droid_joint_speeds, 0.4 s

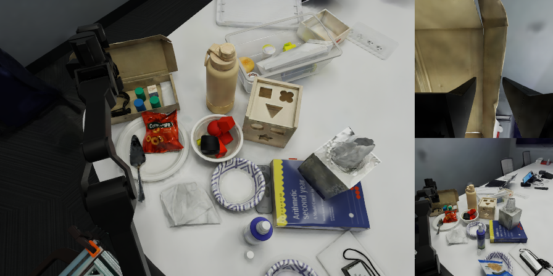R joints 58 146 126 -4 1 -90, 378 600 173, 50 77 -41, 22 34 91, 39. Camera 156 3 761, 32 29 -90, 66 -75 0

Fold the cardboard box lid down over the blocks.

[0.00, 0.01, -0.01, -0.05, -0.01, 0.00, 0.55]
